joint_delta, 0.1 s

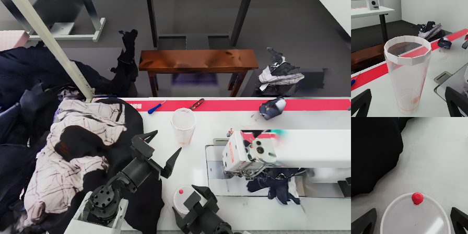R joints 3 -37 56 104 -24 -16 -11, 352 27 24, 57 59 -57, 72 -69 0, 88. L joints -19 10 -8 -106 1 5 28, 489 86 163, 78 -59 -19, -61 -80 0, 89. Camera 305 46 621, 51 3 -86, 3 -100 -2

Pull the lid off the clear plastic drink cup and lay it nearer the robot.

R511478489545490478489502 L500500500500500501500501
